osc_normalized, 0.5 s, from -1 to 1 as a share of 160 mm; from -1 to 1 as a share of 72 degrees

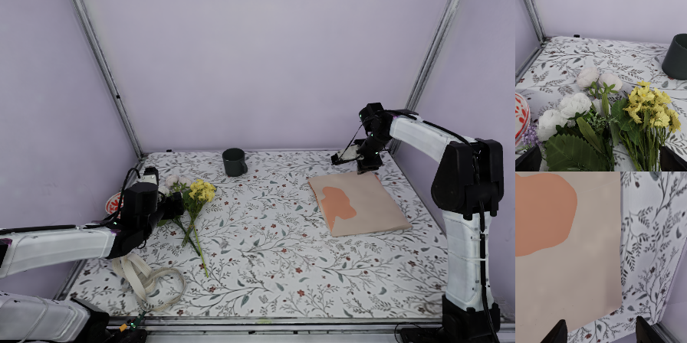R 509 -322 121, 38 2 -92, 92 9 38, 56. L 355 322 129, 91 8 -40, 10 -99 3, 93. Camera -168 25 674, 76 1 -65, 0 -100 -2

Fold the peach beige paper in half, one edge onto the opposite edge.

[-0.002, -0.003, -0.002, 0.000, 0.000, 0.000, -0.20, 0.000, 0.000, 0.000, 0.000, 0.000, 0.000, -1.00]
